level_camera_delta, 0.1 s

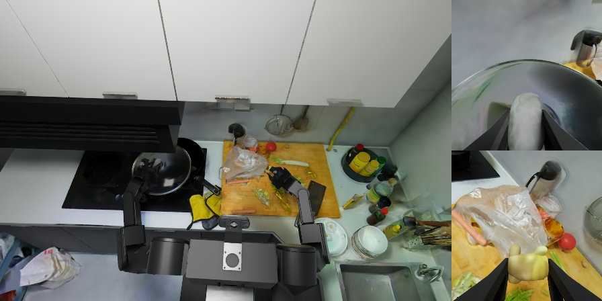R 259 1181 695, -47 45 76, 65 -41 64, 38. L -336 1143 710, 35 27 90, 93 -1 -36, 32. Camera 1368, 1 82 57, 100 -2 0

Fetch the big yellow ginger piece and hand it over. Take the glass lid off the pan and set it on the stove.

R462485476519471494462 L455488459499493501468
